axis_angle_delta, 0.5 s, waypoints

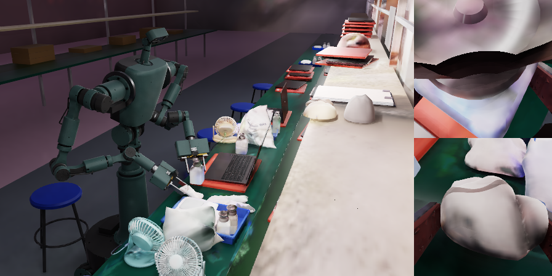R 339 -270 54, 82 15 -56, 18 -98 1, 62. L 362 -160 102, 41 -56 -72, -81 -58 0, 69. Camera 965 -1677 853, -32 88 -34, 94 34 0

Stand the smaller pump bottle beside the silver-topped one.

right position: 2.2 3.5 7.8; rotation: 0.80 -0.43 0.42 1.0; gripper: 2.1
left position: 2.2 7.7 6.0; rotation: -0.68 -0.72 -0.14 0.9; gripper: 3.5
